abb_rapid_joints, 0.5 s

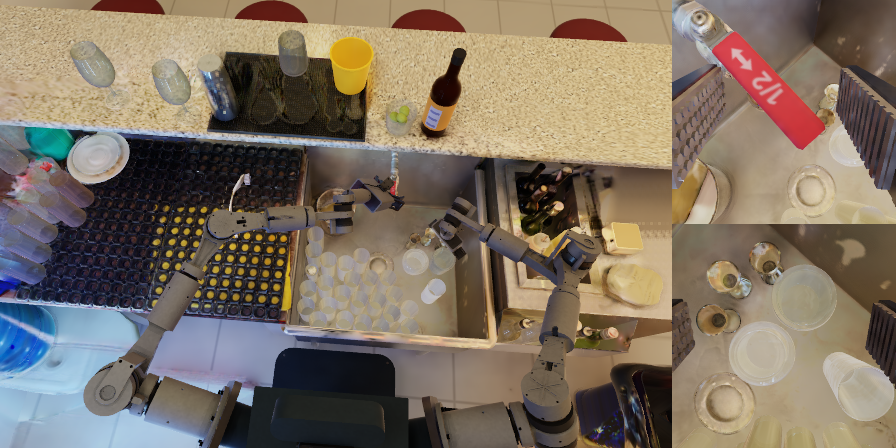R joints -35 61 31 -81 48 84 108, 540 -352 300, 25 -24 -94, -76 -65 -4, 78. L joints -9 96 6 -54 -77 37 -45, 623 -147 471, 48 -48 -74, -71 -70 -1, 53. Camera 20 -3 1602, 39 2 -92, 7 -100 1
T_ROB_R: MoveAbsJ [-35.2,61.0,30.9,-81.2,48.3,83.8,108.2], vmax, fine, tool0;
T_ROB_R: g_MoveTo 78.3;
T_ROB_L: MoveAbsJ [-9.1,96.1,6.3,-53.6,-76.8,36.7,-45.4], vmax, fine, tool0;
T_ROB_L: g_MoveTo 53.4;

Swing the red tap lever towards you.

T_ROB_R: MoveAbsJ [-35.0,61.6,30.9,-81.0,48.1,83.9,108.3], vmax, fine, tool0;
T_ROB_R: g_MoveTo 80.2;
T_ROB_L: MoveAbsJ [-10.1,93.1,6.0,-59.3,-74.2,37.8,-49.0], vmax, fine, tool0;
T_ROB_L: g_MoveTo 54.4;
